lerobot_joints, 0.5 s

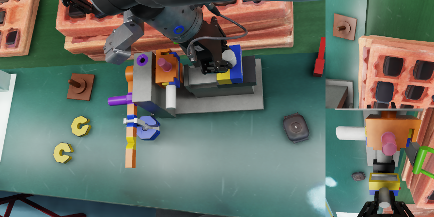R joints 112 19 -123 -103 49 66 50, 355 -107 178, 2 -27 -96, 100 6 0, 20. L joints -108 30 130 -70 125 -30 58, 498 172 182, -1 -21 -98, 99 16 -4, 40. Camera 149 -197 696, 21 34 -92, 8 -94 -34
{"right_j1.pos": 111.6, "right_j2.pos": 19.1, "right_j3.pos": -123.2, "right_j4.pos": -102.9, "right_j5.pos": 49.3, "right_j6.pos": 66.5, "right_j7.pos": 50.4, "right_grip.pos": 28, "left_j1.pos": -107.6, "left_j2.pos": 29.5, "left_j3.pos": 129.8, "left_j4.pos": -70.1, "left_j5.pos": 124.6, "left_j6.pos": -30.2, "left_j7.pos": 57.8, "left_grip.pos": 57}

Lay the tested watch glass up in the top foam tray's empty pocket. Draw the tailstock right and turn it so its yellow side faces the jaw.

{"right_j1.pos": 113.6, "right_j2.pos": 14.2, "right_j3.pos": -125.1, "right_j4.pos": -100.9, "right_j5.pos": 57.8, "right_j6.pos": 65.5, "right_j7.pos": 45.3, "right_grip.pos": 50, "left_j1.pos": -105.8, "left_j2.pos": 34.8, "left_j3.pos": 123.4, "left_j4.pos": -75.8, "left_j5.pos": 109.3, "left_j6.pos": -49.1, "left_j7.pos": 45.2, "left_grip.pos": 43}
